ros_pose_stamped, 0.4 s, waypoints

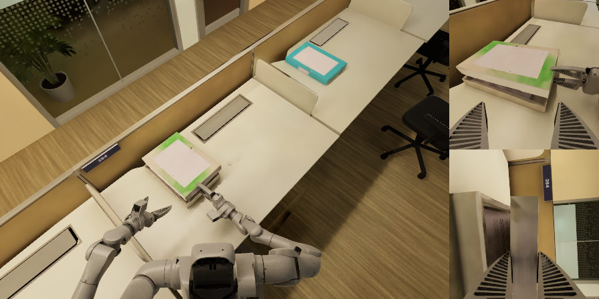R 475 101 112, 69 72 -8, 11 1 99, 45. L 346 290 234, 68 -29 -67, -39 -92 0, 119. Camera -90 -42 1452, 52 0 -86, -3 -100 -1
right_pose: {position: {x: 0.4752, y: 0.1005, z: 0.1117}, orientation: {x: 0.299, y: 0.671, z: 0.638, w: 0.232}}
right_gripper: {position: 0.0447}
left_pose: {position: {x: 0.3464, y: 0.2896, z: 0.2342}, orientation: {x: 0.896, y: -0.182, z: 0.397, w: 0.083}}
left_gripper: {position: 0.1186}

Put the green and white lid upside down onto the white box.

right_pose: {position: {x: 0.4653, y: 0.1099, z: 0.0956}, orientation: {x: 0.286, y: 0.677, z: 0.636, w: 0.237}}
right_gripper: {position: 0.0000}
left_pose: {position: {x: 0.3463, y: 0.2895, z: 0.2342}, orientation: {x: 0.895, y: -0.183, z: 0.397, w: 0.083}}
left_gripper: {position: 0.1200}
